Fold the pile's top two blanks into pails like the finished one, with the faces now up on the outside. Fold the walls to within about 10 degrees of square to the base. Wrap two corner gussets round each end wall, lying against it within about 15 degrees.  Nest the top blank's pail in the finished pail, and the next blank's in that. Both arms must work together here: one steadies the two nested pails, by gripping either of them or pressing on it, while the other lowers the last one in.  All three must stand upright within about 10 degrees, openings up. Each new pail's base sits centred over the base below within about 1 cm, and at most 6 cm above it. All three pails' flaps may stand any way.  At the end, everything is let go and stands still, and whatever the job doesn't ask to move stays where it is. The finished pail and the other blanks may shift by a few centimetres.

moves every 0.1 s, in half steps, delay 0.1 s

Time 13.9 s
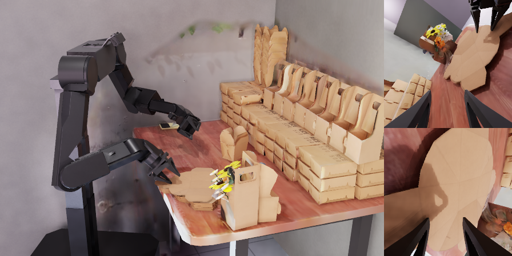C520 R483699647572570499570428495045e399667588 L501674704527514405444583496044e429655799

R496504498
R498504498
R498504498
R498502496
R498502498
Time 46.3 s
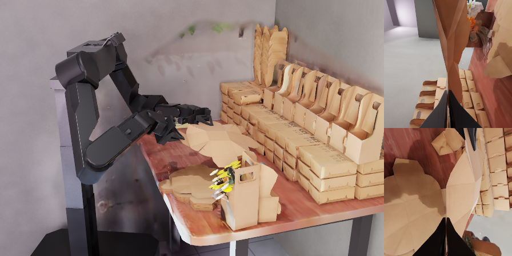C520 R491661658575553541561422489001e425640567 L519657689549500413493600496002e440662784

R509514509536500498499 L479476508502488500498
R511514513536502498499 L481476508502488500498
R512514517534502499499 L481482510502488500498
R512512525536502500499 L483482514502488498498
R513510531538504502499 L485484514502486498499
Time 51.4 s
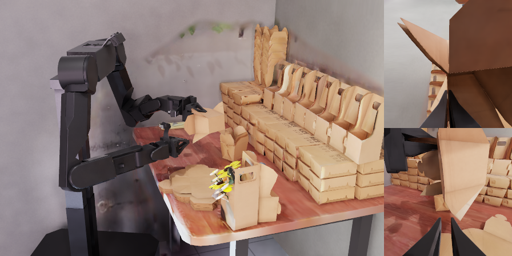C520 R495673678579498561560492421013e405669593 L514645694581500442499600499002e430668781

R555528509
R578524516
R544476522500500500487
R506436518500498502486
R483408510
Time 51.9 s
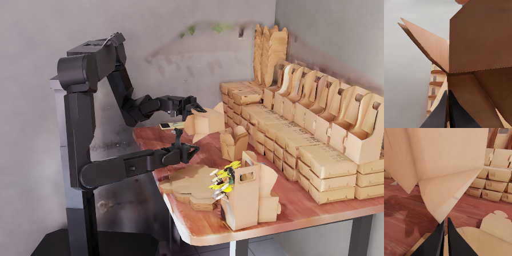C520 R506677679580503560560492420002e412670595 L514645694581500442499600499002e430668781

R482402502503498492500e489498495
R489418495501500494500e493498495
R495426492
R499446506
R511454511
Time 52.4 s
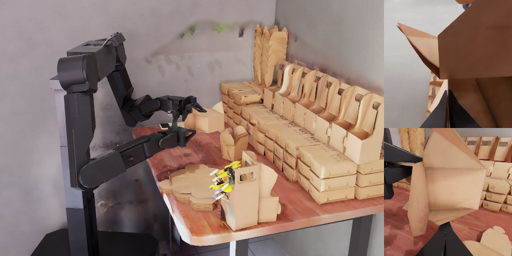C520 R502661681579502561561492421000e413670595 L514645694581500442499600499002e430668781

R521468514
R524470520
R522480522
R522490518
R497486490
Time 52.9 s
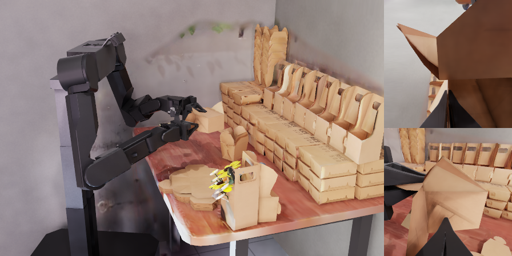C520 R506655684579500561561492421000e415670597 L514645694582500442499600499002e430668781

R473476467
R453464452
R451438453
R459412468
R477384492501500494500
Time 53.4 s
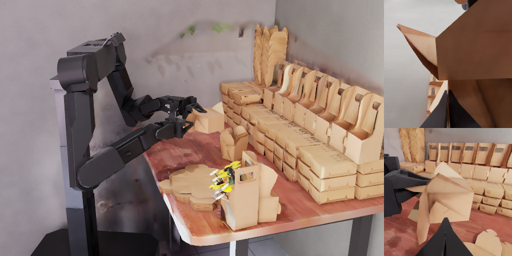C520 R499650678579503561561493421000e413668593 L514645694581500442499600499002e430668781

R490388505501498492500
R523416528503498490500e558510540
R541448548505500491500e561518564
R537476547506500497500
R521526514
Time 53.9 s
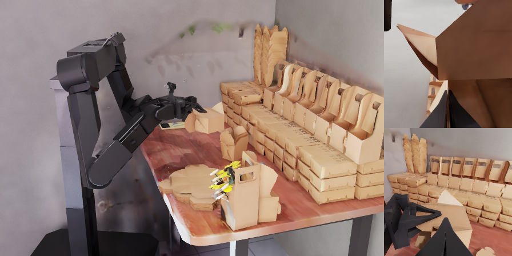C520 R501632682579499561561493421000e420669597 L514645694581500442499600499002e430668781

R503564494
R499566488494502505500
R497578486491502509500
R499584488493502507500 L498492498
R503602488493502509500 L496494498
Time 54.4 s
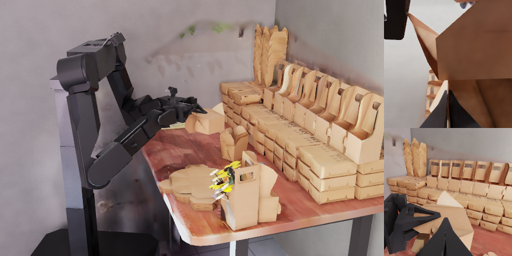C520 R502636682579494561561492421000e418670598 L514647694582502443498600500002e430668781

R507610491491502511500 L496494498
R510572499493500507500 L502504502
R513548509494500505500 L504508502
R517532514 L502508502
R520520518 L502508502
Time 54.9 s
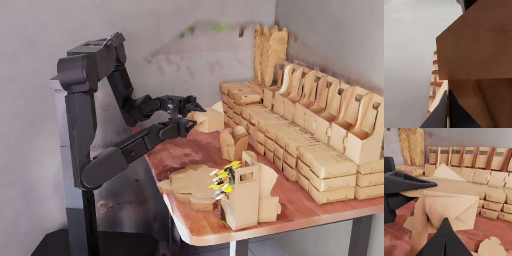C520 R504653681580500560560492420000e414670597 L513644694581499442500600499002e430668781

R520506522 L502504502
R520498524
R494496503
R468492485
R452496503 L496500496
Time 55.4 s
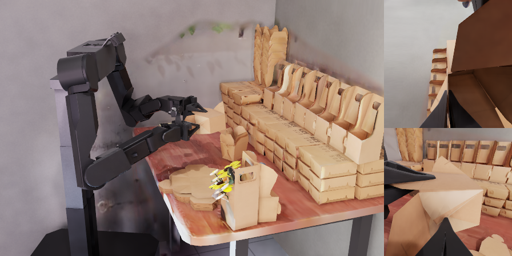C520 R506656683580501560560492420000e415671599 L514645694582500442499600499002e430668781

R442500528
R456504546e469522537 L500496502
R463500554e478524544 L500496502
R458486518506498499500
R446480479
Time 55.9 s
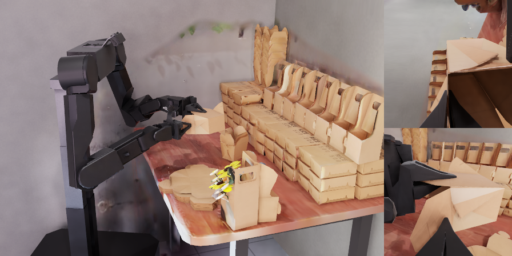C520 R497656688580501560560491420000e408673602 L513645694581500442499600500002e430668781

R442480458
R466488465
R481482468
R485480467
R482484462
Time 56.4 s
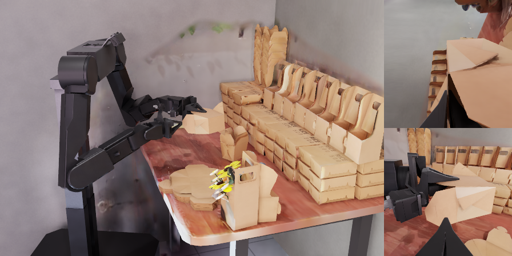C520 R488653683579500561561493421000e401672597 L513645694581500442499600499002e430668781

R483490468
R486488475
R488490479
R488490481
R490492481
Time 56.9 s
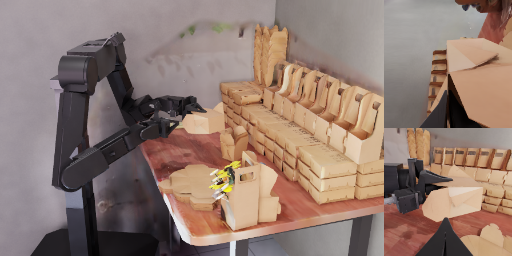C520 R486650678579500561561492421000e398669591 L513645694581500442499600499002e430668781

R490492479
R490494479
R491496487
R493496493
R495496494
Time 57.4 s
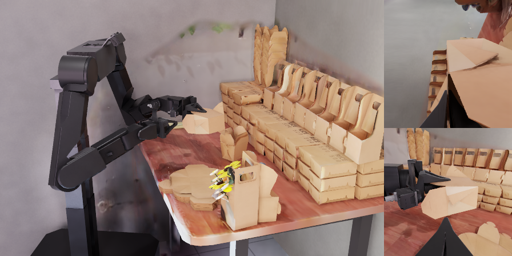C520 R484650675579500561561492421000e396667589 L513645694581500442499600499002e430668781

R497498494
R497498494
R497498494
R498498496
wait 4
R517484484502484504500 L500500500468500523499
R535468468505470508500 L500500500436500544499
